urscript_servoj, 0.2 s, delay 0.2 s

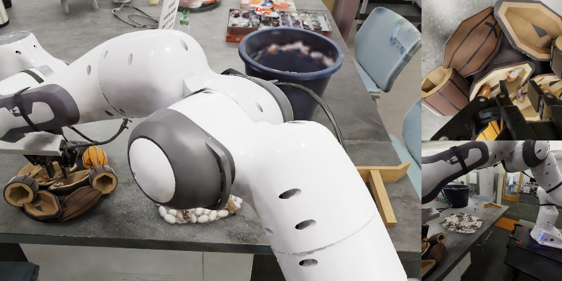R joints 38 45 14 -72 -12 116 55, 505 551 76, 0 0 -100, 5 100 0, 32. Camera -124 199 717, 76 -1 -65, 0 -100 1
servoj([0.6636, 0.7819, 0.2424, -1.2639, -0.2011, 2.0257, 0.9559])
rq_move(164)

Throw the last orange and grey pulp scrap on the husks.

servoj([0.6329, 0.6892, 0.2538, -1.2939, -0.1830, 1.9634, 0.9283])
